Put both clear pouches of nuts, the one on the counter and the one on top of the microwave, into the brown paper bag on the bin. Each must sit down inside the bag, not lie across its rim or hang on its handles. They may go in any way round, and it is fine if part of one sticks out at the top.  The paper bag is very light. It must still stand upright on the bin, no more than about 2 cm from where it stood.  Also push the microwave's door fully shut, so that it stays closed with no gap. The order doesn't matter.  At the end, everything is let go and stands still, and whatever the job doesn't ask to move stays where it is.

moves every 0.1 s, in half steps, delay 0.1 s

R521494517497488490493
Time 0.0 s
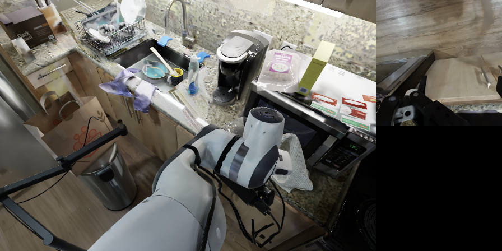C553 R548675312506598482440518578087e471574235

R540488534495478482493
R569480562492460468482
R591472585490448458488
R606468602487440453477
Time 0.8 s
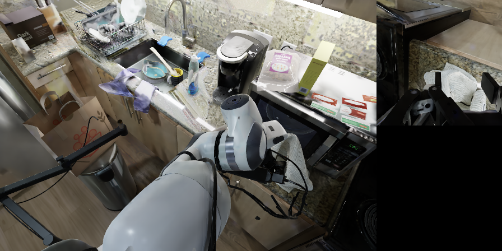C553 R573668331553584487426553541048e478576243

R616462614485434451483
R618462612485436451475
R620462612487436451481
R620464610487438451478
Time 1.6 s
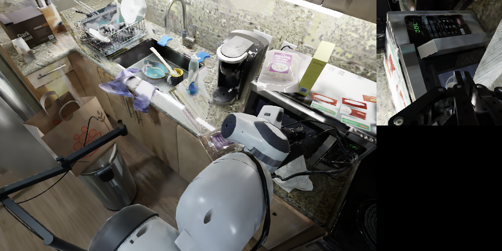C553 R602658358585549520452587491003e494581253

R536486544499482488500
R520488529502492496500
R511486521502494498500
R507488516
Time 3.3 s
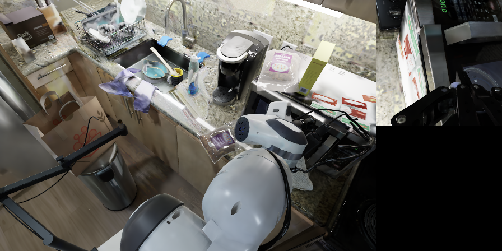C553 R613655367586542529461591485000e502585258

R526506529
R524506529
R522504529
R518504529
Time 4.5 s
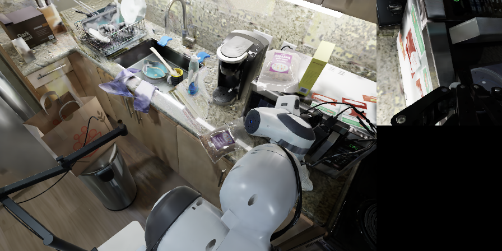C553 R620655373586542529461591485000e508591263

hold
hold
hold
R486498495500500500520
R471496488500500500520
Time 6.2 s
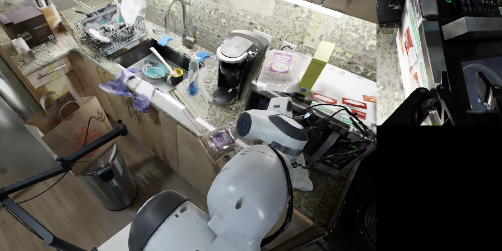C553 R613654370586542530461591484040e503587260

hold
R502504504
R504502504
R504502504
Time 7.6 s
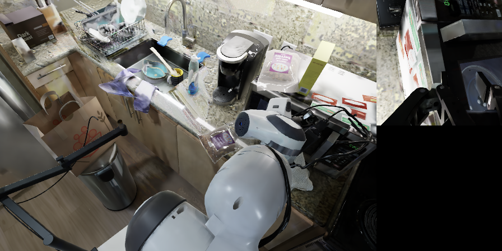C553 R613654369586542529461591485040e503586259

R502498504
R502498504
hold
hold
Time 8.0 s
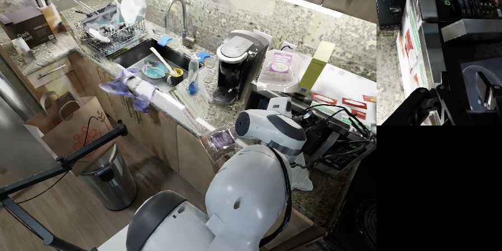C553 R613654370586542529461591485040e503587259

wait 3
R494500504500498500500e498500500
R483502515500496496500e492498506
R463502528502492492500e481498513
R442500545503486486500e469496520
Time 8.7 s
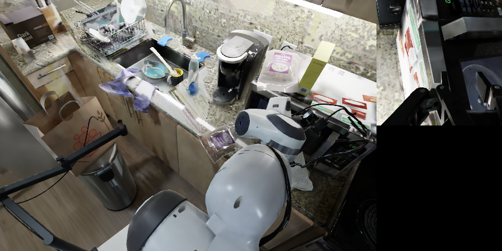C553 R612654371586542529461591484040e502587260

R423498556505482480500e457494524
R405494561509480477500e445490523
R391488562511476477500e437486519
R383478558515474475500e433484512
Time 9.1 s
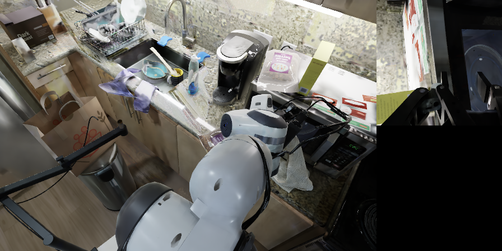C553 R599654384586532541473595482040e496587265

R379468553517472477500e428480502
R376462545519472479500e429478492
R380456535521472483500e433476484
R387458524521472487500e441474475
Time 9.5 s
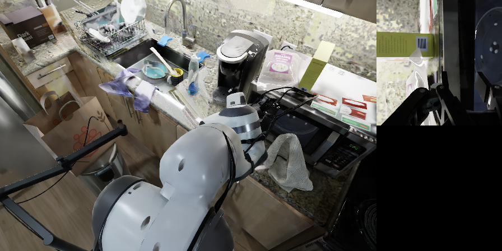C553 R583651396582520554487598484040e489586269

R401462513520474493500e450476471
R422470502516478495500e462478468
R447480489512486499500e474480469
R471490480508492502500e486484471
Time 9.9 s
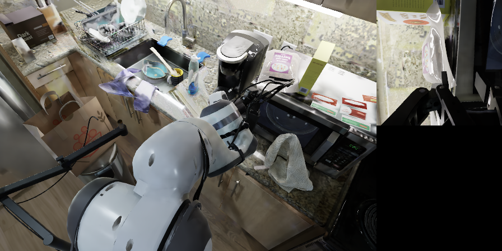C553 R568645403575510566494599491040e481585269

R486496473506496502500
R494498470
R496498470
R496498472
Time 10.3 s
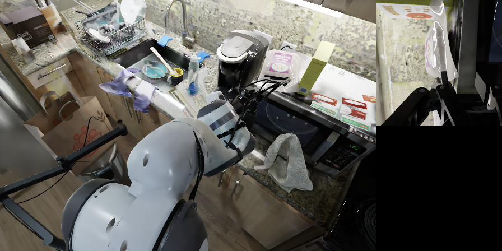C553 R566645403574509567495600492040e480584268

R494496472
R495498476
R495498482
R495500490
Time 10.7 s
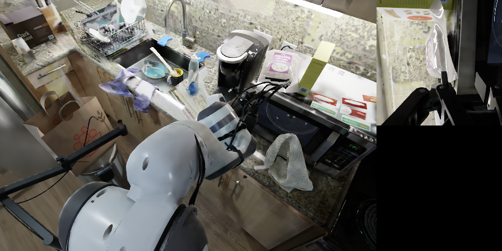C553 R566644401573509568494600493040e480583266

hold
hold
R502502504
R502500504
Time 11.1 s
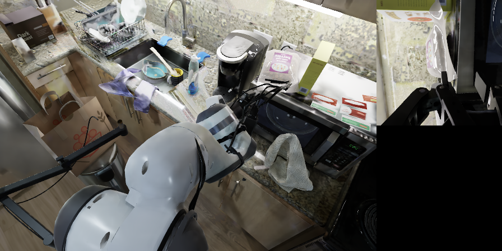C553 R565644400573509568494600494040e480583265

R504500504
R502500504
R502500504
R502500506
R502500506
R502500506
R502500506
R502500506
R502500506
R502502504
R502502504
R502504504
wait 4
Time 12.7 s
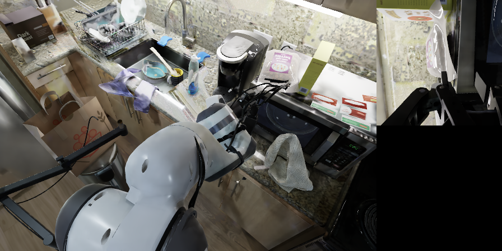C553 R565645400573508568495600494040e480583266

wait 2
R517502515
R534504530
R546506544
R549512551
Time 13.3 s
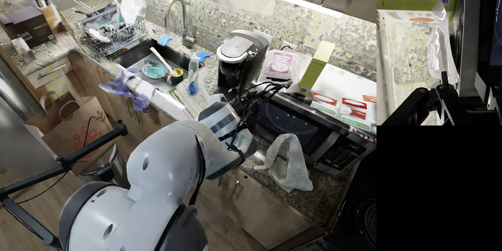C553 R568644402574507567495600494040e480584268

R543514550
R537514546
R530512540496498504500
R528510537498498504500
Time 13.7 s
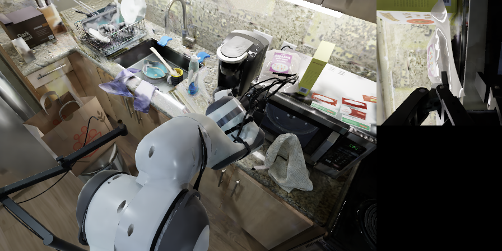C553 R574645407574507567496600494040e482588275

R521508527
R513508517
R505508512498498506460
R500506506498498506460
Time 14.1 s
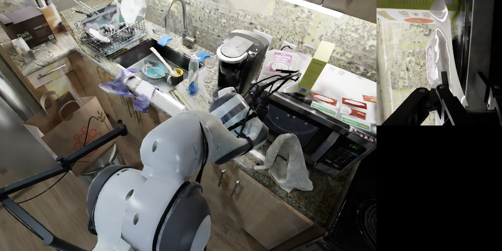C553 R577645411574507567496600494039e483591278

R500504504498498506462
R502504502498500504472
R502504500498500504481
R500504500498500504485
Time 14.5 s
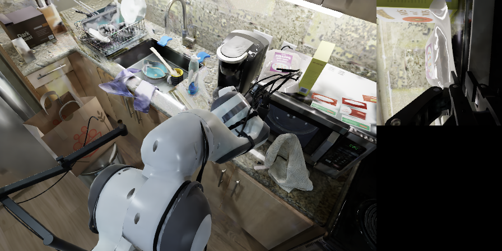C553 R577645411573508568495600494014e483592279

R500506500498500502485
R498506500498500502485
R498508500
R498508500
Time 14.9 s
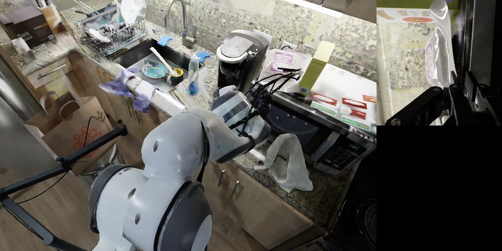C553 R577645411573509568494600494014e483592279

R498508500
R498508500
R498506500
R498506500
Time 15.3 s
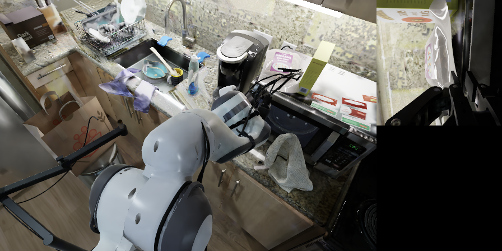C553 R577645411573509568494600494014e483592279

R498506500
R498506500
R498504500
R498504500
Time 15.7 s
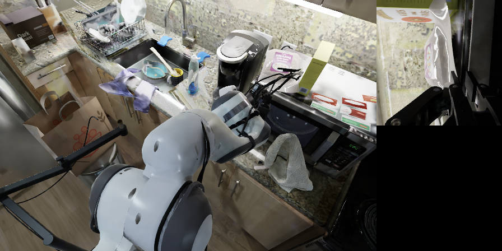C553 R577645412573509568494600493014e483592279

R498504500
R498504498
R494480492
R487454485
R479430477
R472406467500500500490
R455380450498502502490
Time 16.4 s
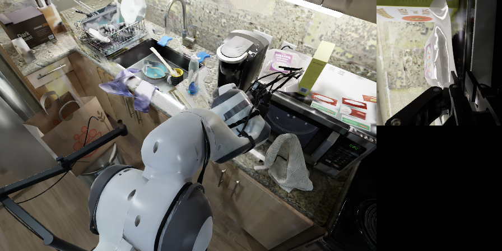C553 R576642411573512568492599491014e483590276

R440362433494504504490
R407368413492506508487
R386374398492506506487
R364388391490508509487
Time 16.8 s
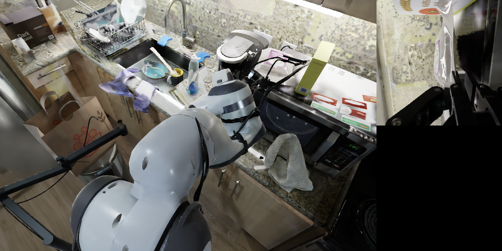C553 R566630408571519567486598487013e481584267

R356400388488510509490
R348414402481510515490
R343426416473508519490
R344436436465504526490
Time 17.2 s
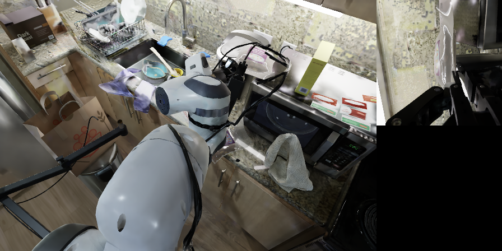C553 R541617401568531566476595480013e479577249

R347444452461502528490
R348450468459498526490
R351450484459492522490
R354452500461484512490
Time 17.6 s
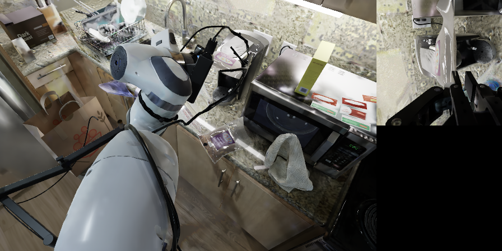C553 R513611399558554561461584463013e477575242

R355454514460478504490
R357462528464470492490
R358468540465462484490
R358474548469454476490
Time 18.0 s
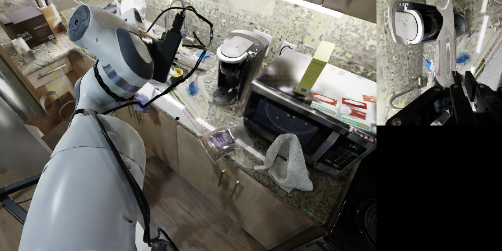C553 R486607403544567560465574443013e473576246

R361476552472448469490
R358476548474444465490
R356476544476442465490
R351474530476442465490
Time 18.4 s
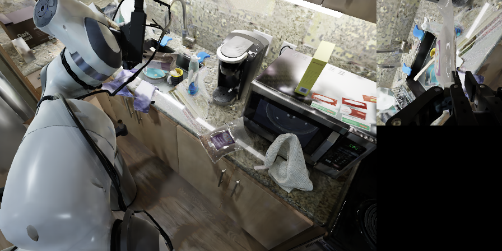C553 R460607412533570563494568427013e466578254

R349472520478444467490
R348472502478448467490
R347472488480450469490
R348472470480454471490
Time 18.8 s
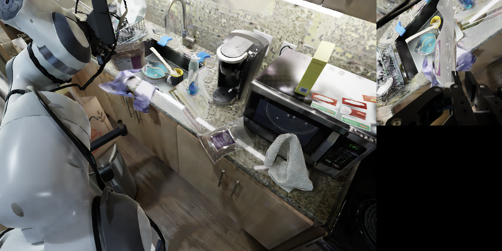C553 R430607416520573566532559426013e459582262

R349472458482456473490
R351472448482460473490
R353474442485462475490
R355474440485464475490
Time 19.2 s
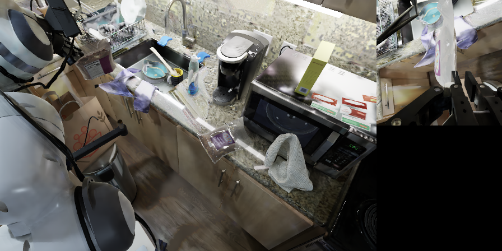C553 R406607411512575565553550432013e453585265

R354476438485464475490
R355476440487464475490
R355474442487464475490
R375474451489470479490
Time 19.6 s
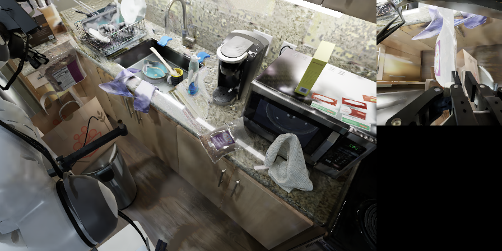C553 R380607402505579561572540443013e445589268

R394474458491474480490
R441474475493486484490
R477474485497494488490
R504472492500502492490e471532518
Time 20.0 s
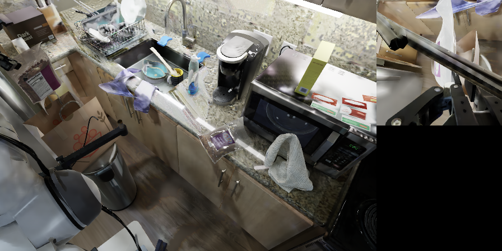C553 R362608397501582558582532453013e435597274

R515470489500504494490
R519470485500504494490
R521470481500504494490
R519476481500504494490
